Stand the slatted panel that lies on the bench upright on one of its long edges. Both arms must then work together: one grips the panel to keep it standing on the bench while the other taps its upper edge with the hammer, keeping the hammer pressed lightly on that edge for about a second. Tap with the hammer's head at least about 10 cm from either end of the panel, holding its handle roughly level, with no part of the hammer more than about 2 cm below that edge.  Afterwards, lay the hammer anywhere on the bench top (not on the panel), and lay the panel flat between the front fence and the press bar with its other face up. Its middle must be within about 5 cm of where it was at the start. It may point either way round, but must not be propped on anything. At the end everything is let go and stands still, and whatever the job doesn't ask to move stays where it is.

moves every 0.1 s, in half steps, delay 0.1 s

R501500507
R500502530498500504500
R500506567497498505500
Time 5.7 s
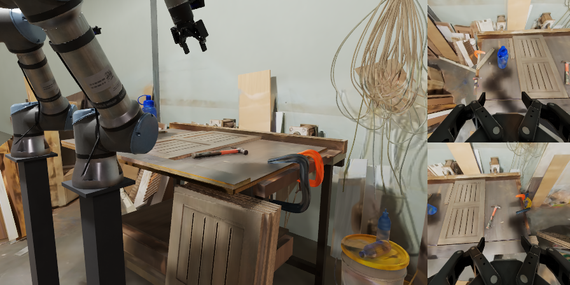C510 R483469527534588535574498433088 L345470646531587538576501435088

R498512612494498511500
R495522660491496514500
R487538705489496518500
R474560748486496520500
R474552702488496516500
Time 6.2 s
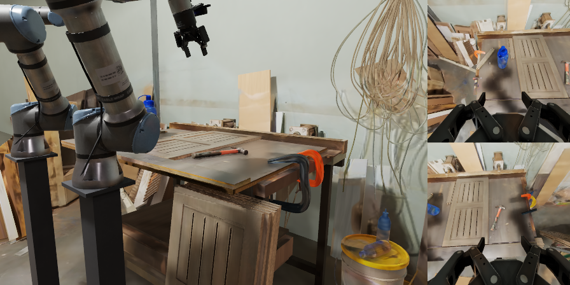C510 R483472545528591532575500434088 L345470646531587538576501435088

R458574727485496516500
R440598751483498517500
R448584704485498513500
R427614734482498516500
R439590672487498512500
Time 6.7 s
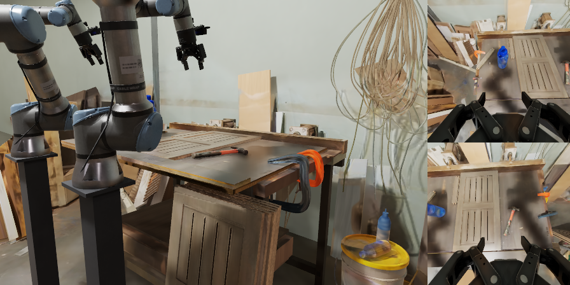C510 R477483579519595525576502435088 L345470646531587538576501435088

R414626705482498513500
R388664729479498513500
R403640688482498510500
R376676704480498510500
R404634647485500508500
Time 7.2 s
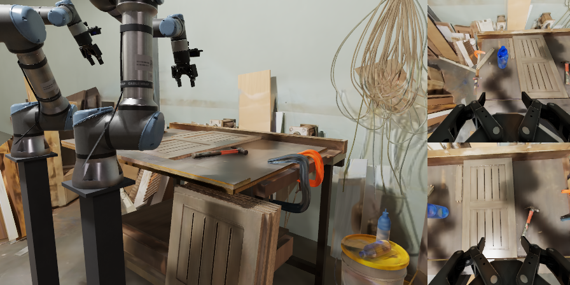C510 R464503610513598516576501435088 L345470646531587538576501435088

R379670662483500507500
R407632618487500506500
R379670632484500506500
R359700636481500506500
R382666608484500503500
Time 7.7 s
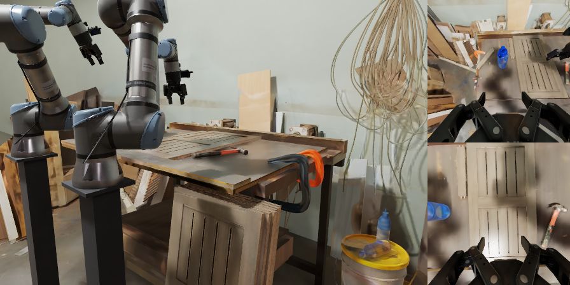C510 R448525631509599508576498436088 L345470646531587538576501435088

R368686604481500503500
R367690591483500502500
R368692580483500502500
R381676565486500502500
R408638547489500502500
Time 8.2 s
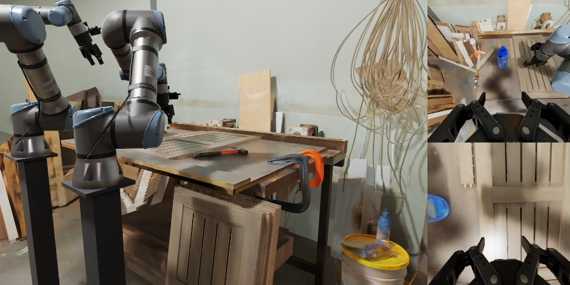C510 R429553647507600498577493436088 L345470646531587538576501435088

R437592529493500501500
R462554518
R480528510
R488514505
R494506502
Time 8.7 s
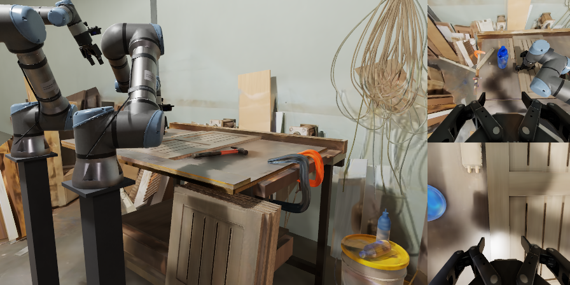C510 R420567651507600494577491436088 L345470646531587538576501435088

R497504503
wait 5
R500504500
R500510500
R500514500
R500516500
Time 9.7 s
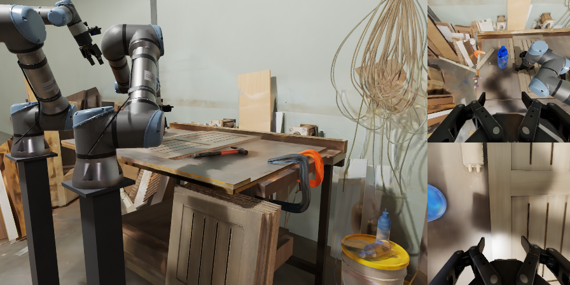C510 R419568652507600495577491436088 L345470646531587538576501435088

R500518500
R501518499
R501518499
R501516499
R501516499
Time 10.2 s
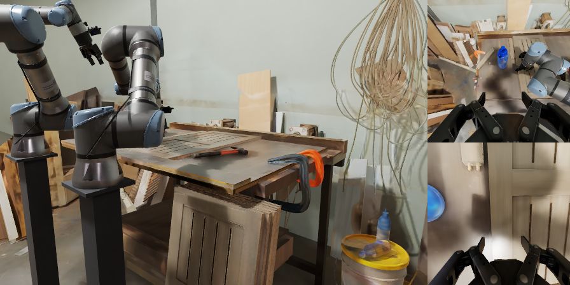C510 R419570652507600495577492436088 L345470646531587538576501435088

R501512499
R501512499
R501510499
R501510499
R500510497
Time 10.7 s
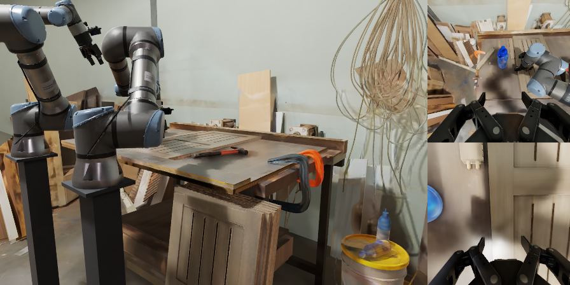C510 R419572653507600495577492436088 L345470646531587538576501435088

R502512496
R502510496
R502510496
R500510497
R501510499
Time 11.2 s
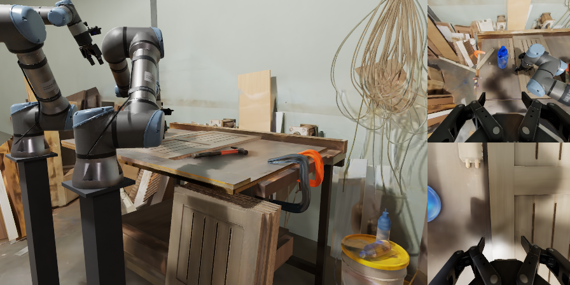C510 R419573653507600495577492436088 L345470646531587538576501435088

R501512499
R501510499
R500510497
R502508496
R502508496
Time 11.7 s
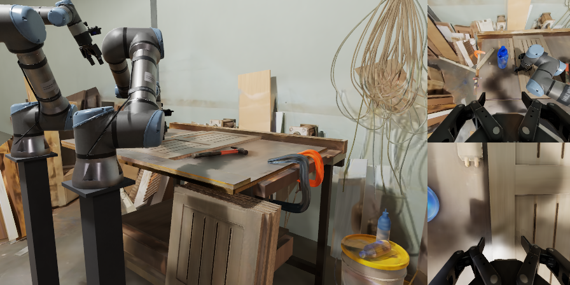C510 R419574653507600495577492436088 L345470646531587538576501435088

R502506496
R500504497
R501504499
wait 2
R501502499500500500460
R501500499500500500460
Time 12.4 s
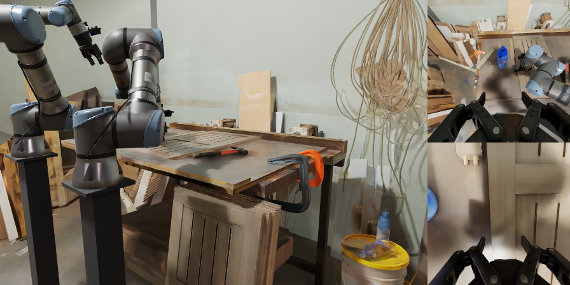C510 R419575652507600494577491436088 L345470646531587538576501435088

R501500499500500500460
hold
R500498500500500500460
R500498500500500500460
R499500499500500500460
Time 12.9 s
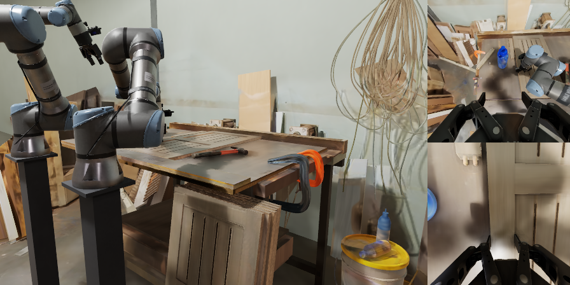C510 R420575652507600495577491436058 L345470646531587538576501435088

R499500499500500500460
R499500499500500500460
R500500500
R500500500
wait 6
R499490499503500503490
R500478497504500504490
R500466497507500507490
R501454499509500510490
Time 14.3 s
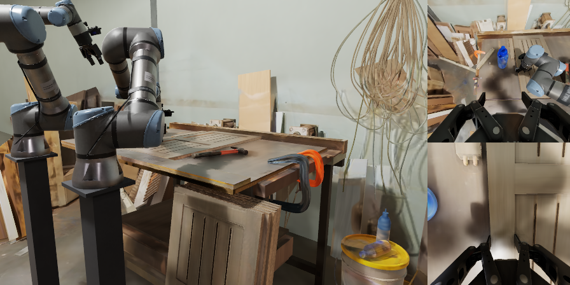C510 R419575652506600495577492436058 L345470646531587538576501435088

R504444502511500512490
R504440502511500512490
R504442502511500512490
R504442502511500512490
R506440500512500511490
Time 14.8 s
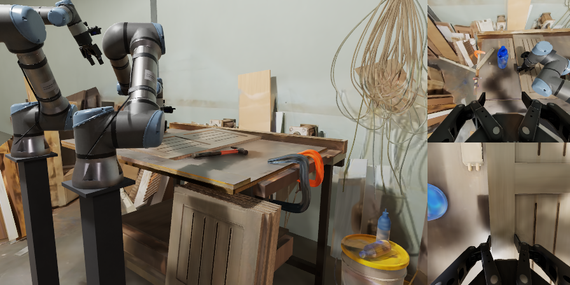C510 R420569651500600499577499436058 L345470646531587538576501435088

R507440499512500511490
R507440499512500511490
R509440498512500511490
R509440498512500513490
R510440499511500512490
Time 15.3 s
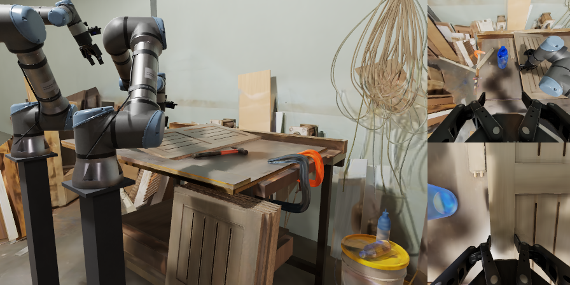C510 R420561651494600504577507436058 L345470646531587538576501435088

R510440499511500512490
R511442498512500511490
R512442495512500511490
R512440495513502512490
R513440494513502512490
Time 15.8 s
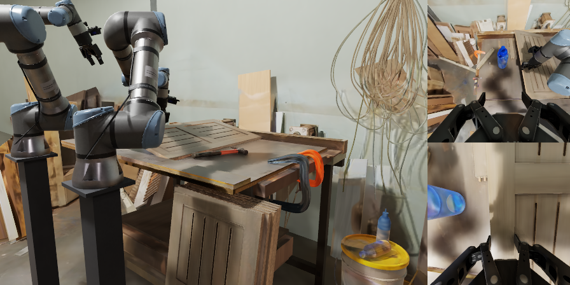C510 R422554650488599509576515437058 L345470646531587538576501435088

R513440494513502512490
R513442494512500511490
R513444494511500512490
R515444492511500512490
R516444491511500512490
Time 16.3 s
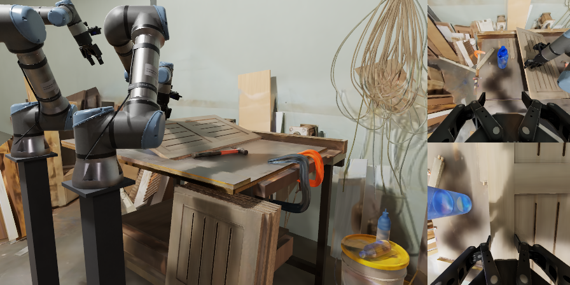C510 R423547648482597514575523438058 L345470646531587538576501435088

R516442491512500511490
R516442491512500511490
R518442490512500511490
R516444491512500511490
R518444490512500511490
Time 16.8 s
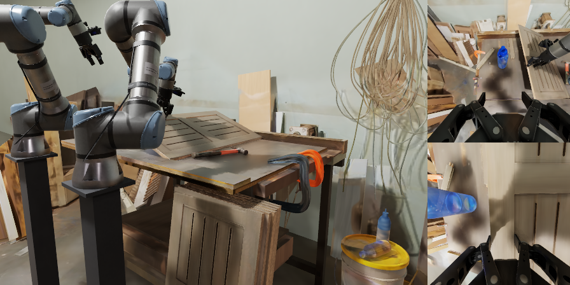C510 R425540647476595519573530439058 L345470646531587538576501435088

R519446488513500512490
R519446488513500512490
R521446487513500512490
R521446487511502512490
R521446487511502512490
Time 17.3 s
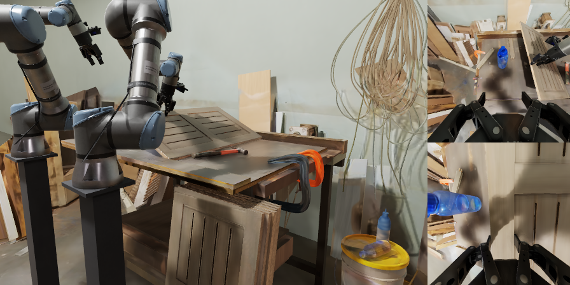C510 R428534645470592524571538441058 L345470646531587538576501435088

R521448487511502512490
R516458491508500509490
R512468495508500506490
R507476496
R504482499
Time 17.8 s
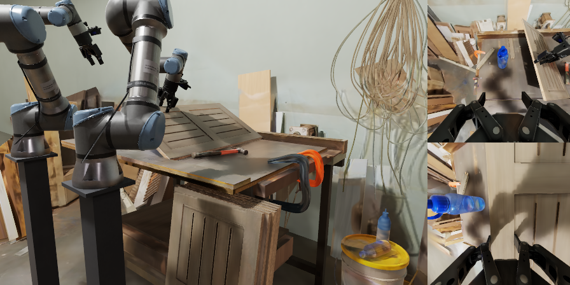C510 R430528643465590527569544442058 L345470646531587538576501435088

R503486500
R503488500
R501490501
R501490501
R500494503
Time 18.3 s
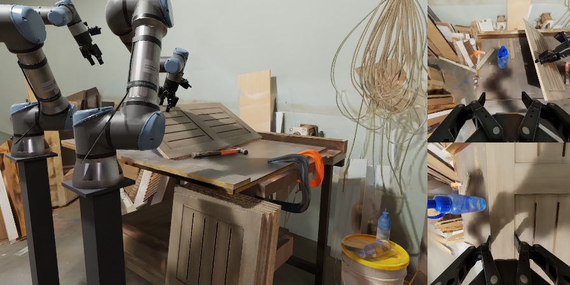C510 R431527643465589529568545443058 L345470646531587538576501435088

R500496503
hold
hold
L507500507499500499500
L527502527496500490500
L559508557491502481500
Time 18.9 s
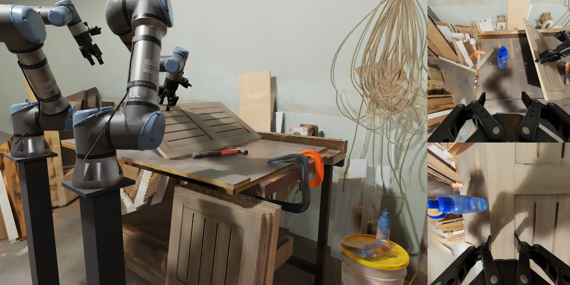C510 R431526643465589530568546443058 L345471646531587538576501435088

L600514591485504468500
R499504499 L646528619477504456500
R499504499 L692548640469506447500
R499504499 L734572645460508440500
R499504499 L693564612466506453500
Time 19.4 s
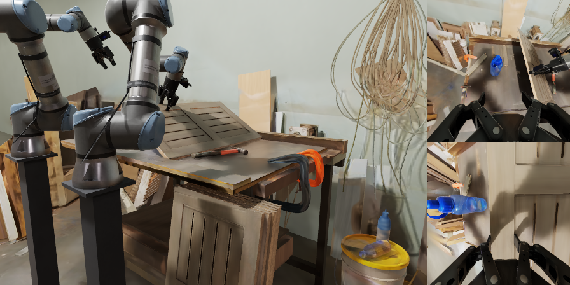C510 R431526643465589530569546443058 L361474660547583529573482435088

L718584601459508451500
L740608583452508452500
L695590560460506461500
L720616545451508460500
L734636522444510461500
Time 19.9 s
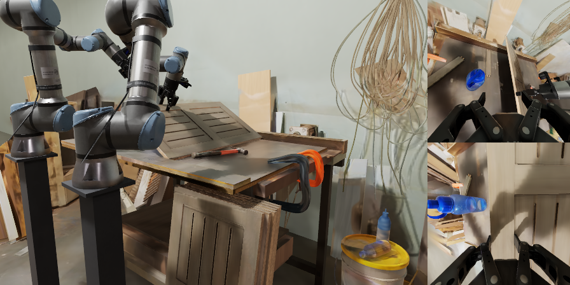C510 R431526643465589529569546443058 L394487675568573510562450440088

L686612511455508470500
L699630492449510470500
L694638474449512473500
L689642460448512474500
L667634453452512479500
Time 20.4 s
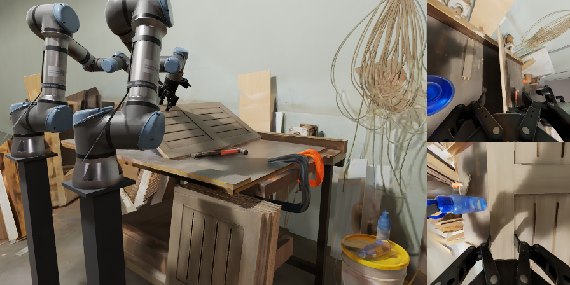C510 R431527643465589529569546443057 L424505677579560489549427453088

L629606455461508484500
L584572468475506490500
L549542480485504495500
L525522489492502497500
L513510494
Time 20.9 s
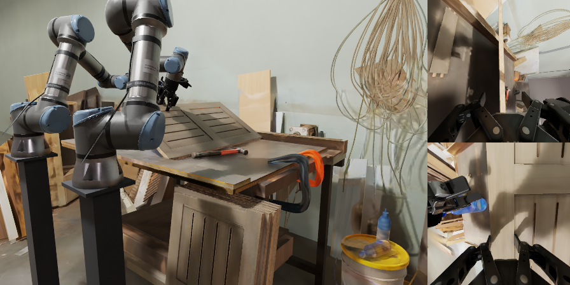C510 R430527643465589529569546443058 L442520671583551476541416466088

L506504498
L504502499
hold
hold
hold
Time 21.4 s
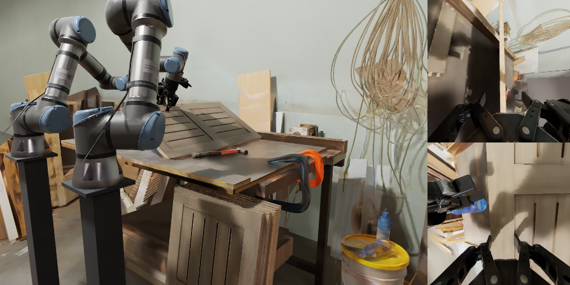C510 R430527643465589529569546443058 L443521671583550475541415467088

L507504499500500500460
L513508497501500501460
L519512494501500501460
L517512495
L517512495500500500471
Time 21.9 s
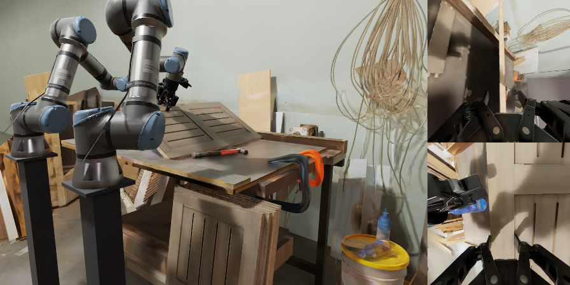C510 R430526643465589529569546443057 L445521670583550475541415467066

L517512495500500500487
L517512495
L517510495
L514508495
L513508497
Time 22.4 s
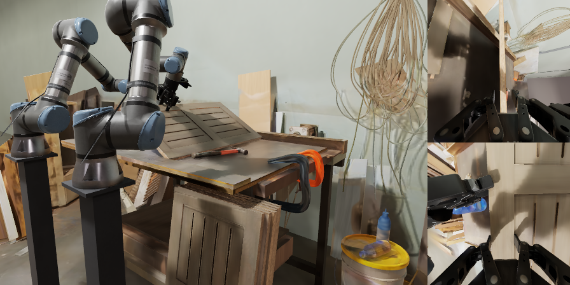C510 R430526643465589529569546443058 L448523670583550475541415467045

L512508495
L510508496
L510508496
L509508498
L509508498
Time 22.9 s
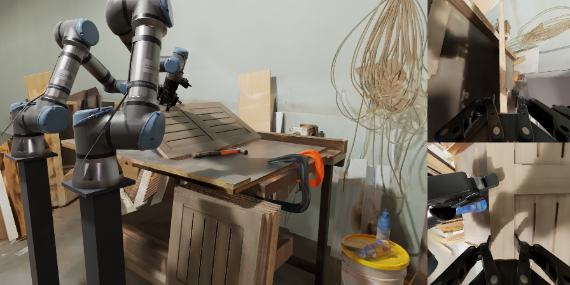C510 R430526643465589529569546443057 L449524669583550475541415467045

L507506499
L507506499
L507504499
L507504499
L506504498
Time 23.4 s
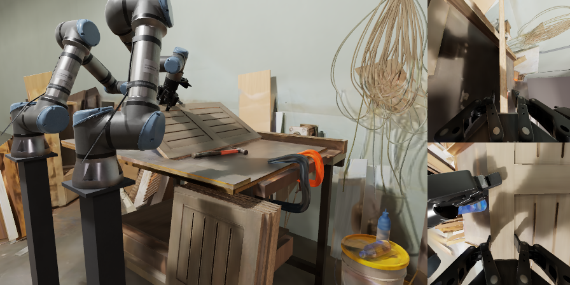C510 R430526643465589529569546443057 L451525669583550475541415467045

L506506498
L506506498
L506506498
L506506500
L506504500
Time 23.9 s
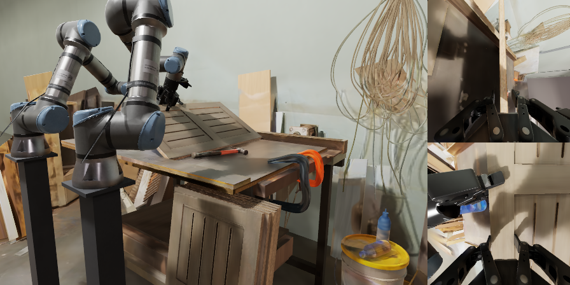C510 R430526643465589529569546443057 L452526668583550475541415467045

L504504499
L504504499
L503502500500500500460
L501502499500500500460
L500502500500500500460
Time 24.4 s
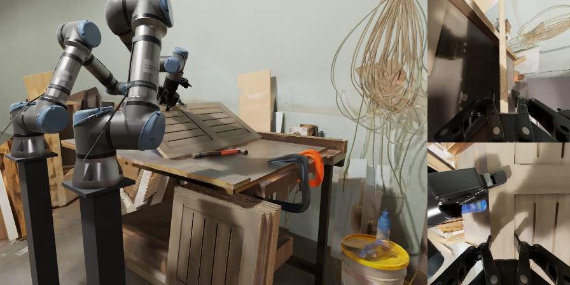C510 R431526643465589529569546443057 L453526668583550475541415467045

hold
L500500500500500500469
L500500500500500500483
L500500500500500500483
L500500500500500500483
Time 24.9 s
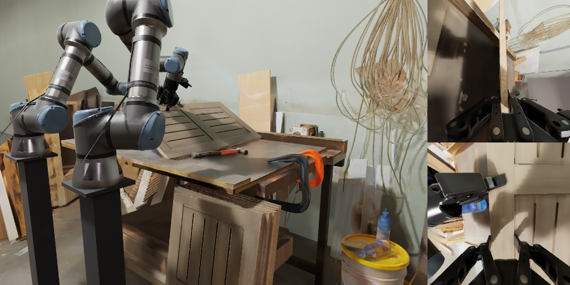C510 R431526643465589529569546443057 L453526668583550475541415466017

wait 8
R500500500500500500514
R500500500500500500512
R500500500500500500512
R500500500500500500512
R500500500500500500512
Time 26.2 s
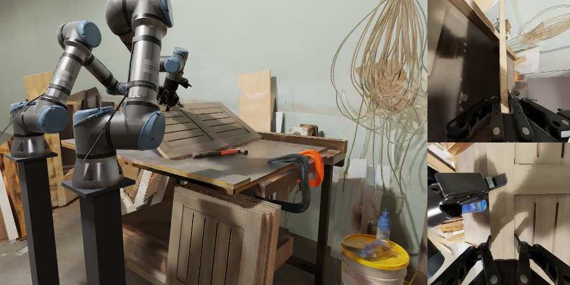C510 R431526643465589529569546443064 L453526668583550475541415466017

R500504497
R500504497
R500504497
R500504497
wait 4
R504492499
R507482496
R512472492
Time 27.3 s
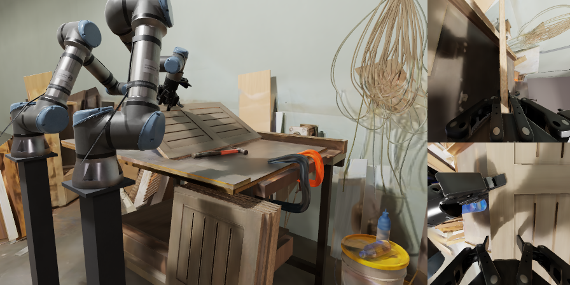C510 R431526643465589529569545443069 L453527668583550475541415467017

R513460491
R512464492
R513462491
R513460491
R512464492
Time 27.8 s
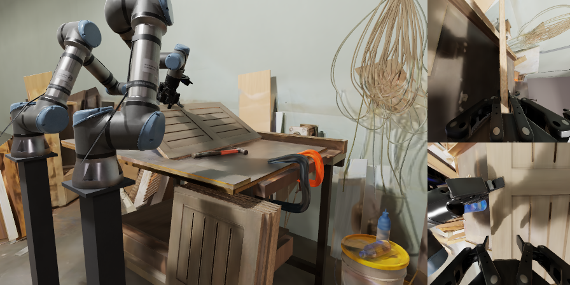C510 R432523641465589529569545443069 L453527668583550475541415467017

R509470495
R506478498
R503486500
R501490501
R501492501
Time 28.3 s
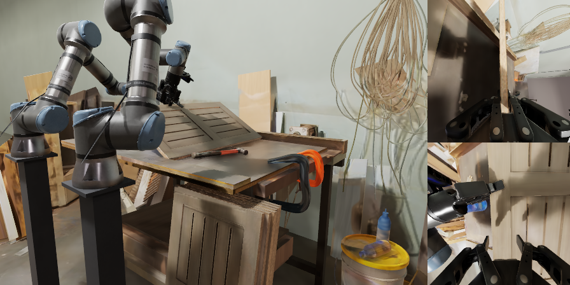C510 R434519640465589529569545443069 L453527668583550475541415467017

R501494501
R501496501
hold
hold
R514512498499502496500
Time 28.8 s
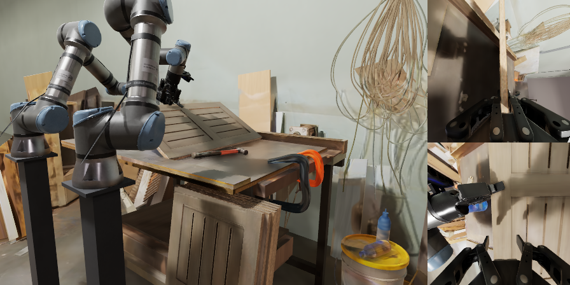C510 R434518640465589529569546443069 L453527668583550475541415467017

R553542485499508487500
R611584465500518476500
R678632432498528462500
R659616438499526466500
R702640406498532456500
R736652368499538448500
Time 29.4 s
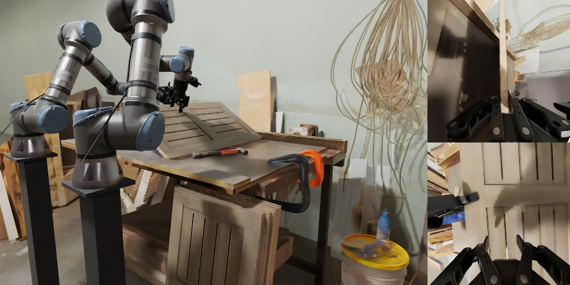C510 R451530635479593532568537437069 L453527668583550475541415467017

R695624382498532456500
R722632343496538447500
R662594375495530461500
R684598336494536454500
R690594304493540450500
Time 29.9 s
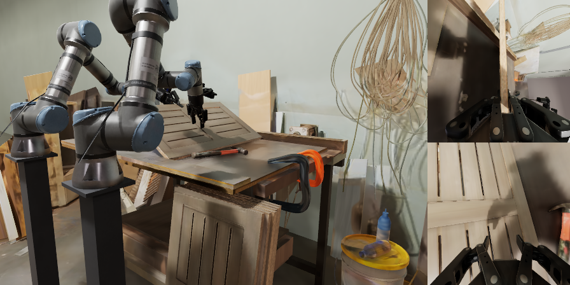C510 R481549617508594532563520425069 L453526668583550475541415467017

R653574335494532460500
R649568319494534460500
R628554328494530463500
R601540351495526470500
R570528392494518478500
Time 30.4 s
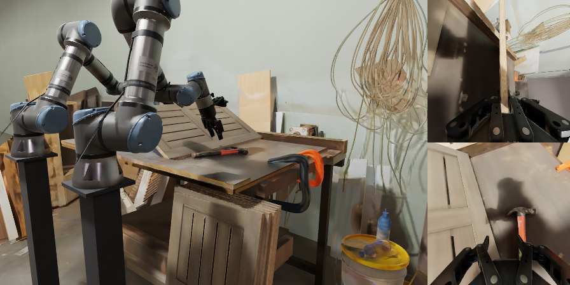C510 R505560591533591526552505415069 L453526668583550475541415467017

R542516430497512487500
R522510462498506494500
R511506479
R503504489
R502502493
